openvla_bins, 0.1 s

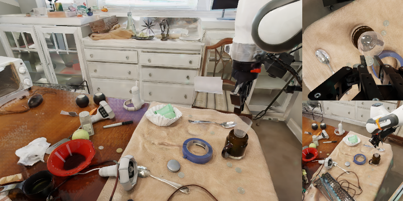R 289 26 578, 10 87 48, -67 42 -61, 16. Camera 511, 0 -86 -52

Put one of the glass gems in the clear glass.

130 129 127 128 128 128 0
